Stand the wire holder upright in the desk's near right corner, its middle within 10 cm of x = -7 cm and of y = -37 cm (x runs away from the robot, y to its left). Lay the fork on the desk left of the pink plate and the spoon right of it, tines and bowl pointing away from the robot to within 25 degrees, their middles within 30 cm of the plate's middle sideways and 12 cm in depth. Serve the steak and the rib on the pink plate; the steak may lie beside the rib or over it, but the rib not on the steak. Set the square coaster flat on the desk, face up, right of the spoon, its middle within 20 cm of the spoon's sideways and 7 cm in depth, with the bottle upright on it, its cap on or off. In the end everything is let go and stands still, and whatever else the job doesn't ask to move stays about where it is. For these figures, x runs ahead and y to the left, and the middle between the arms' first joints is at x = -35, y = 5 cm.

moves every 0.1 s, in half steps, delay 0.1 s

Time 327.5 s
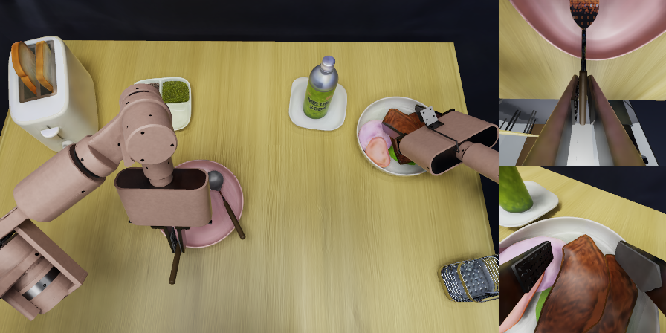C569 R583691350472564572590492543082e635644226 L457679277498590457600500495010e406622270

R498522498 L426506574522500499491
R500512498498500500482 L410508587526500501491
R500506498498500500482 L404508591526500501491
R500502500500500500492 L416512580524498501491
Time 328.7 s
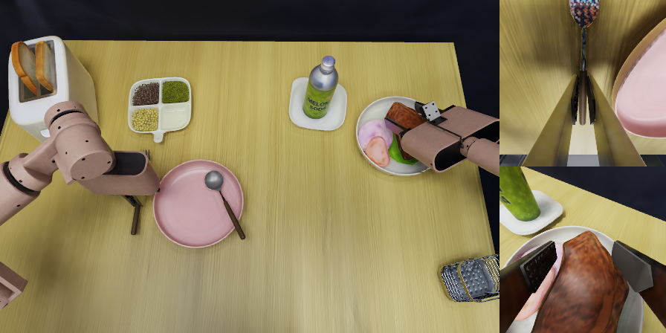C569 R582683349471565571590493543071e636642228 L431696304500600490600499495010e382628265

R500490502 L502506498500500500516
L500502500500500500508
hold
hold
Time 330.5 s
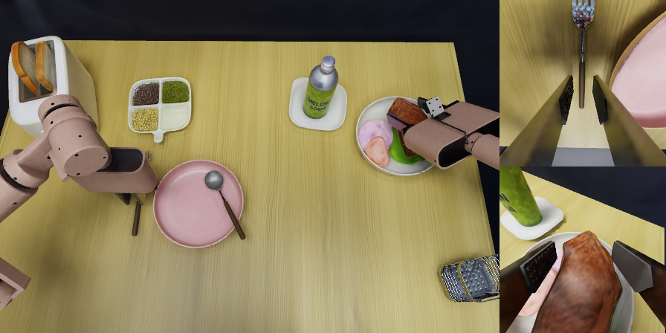C569 R582680349472564571590492543071e637641229 L431689304500599490600500496025e384626266

L570462498490480495500
L598484495486474491500
L614496496483470489500
L624500496483468489500
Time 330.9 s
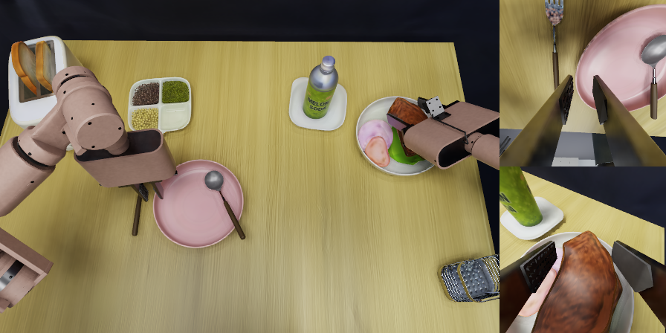C569 R582680349472564571590492543071e637641229 L447683304506598482599496514025e396622270

L626500496483466489500
L616500494483470489500
L604500493484474491500
L578498496490480495500
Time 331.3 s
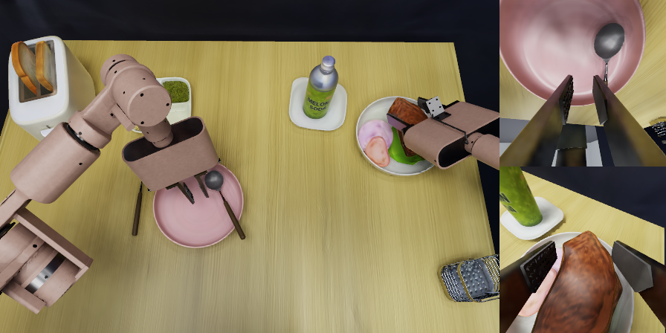C569 R582680349472564571590492543071e637641229 L472684303520594472591492540025e412617271

L556496497494486494500e526474505
L528498499496494496500e506482506
L504500500
hold
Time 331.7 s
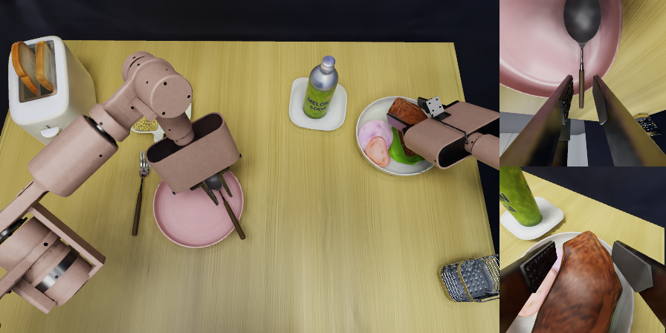C569 R582680349472564571590492543071e637641229 L480684302525592470588491546025e418614271

hold
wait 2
L504520494
L505538488
L505540486
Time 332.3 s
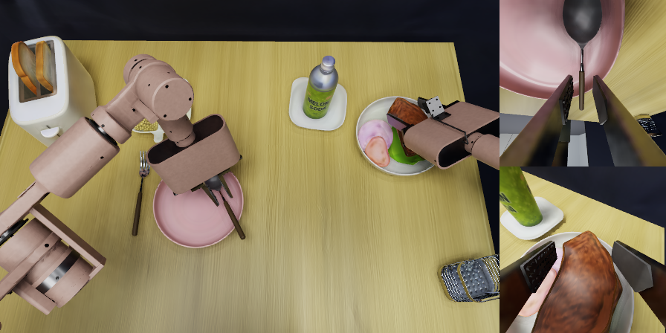C569 R582680349472564571590492543071e637641229 L481686301525592471588491546025e418615271

L505534488
L505530490
L507528490e494500502
L506518494500502500475e494494504
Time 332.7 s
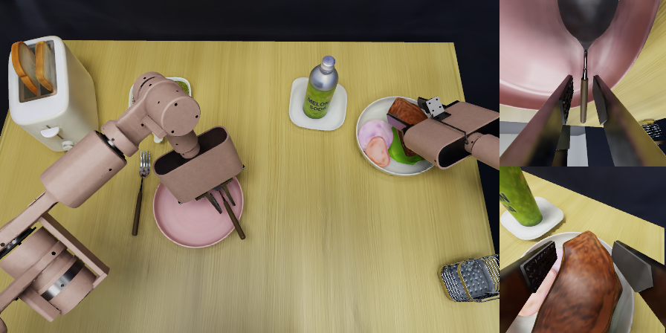C569 R582680349472564571590492543071e637641229 L482693299525592470588491546025e418619269

L498506500500502502475
L498500502500500500492
L500500500500500500492
L500500500500500500492
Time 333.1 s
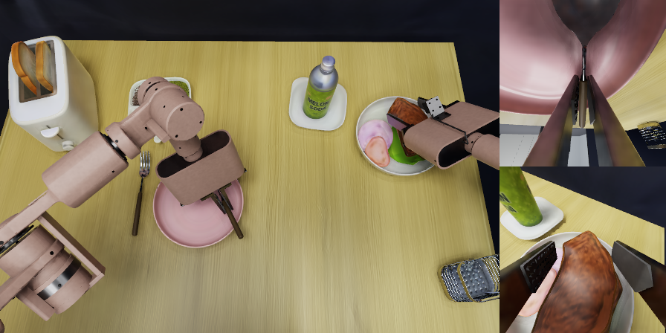C569 R582680349472564571590492543071e637641229 L482694299524592470589492545010e417618270

L500476504
L498452508
L501440510
L503440512
L502464508
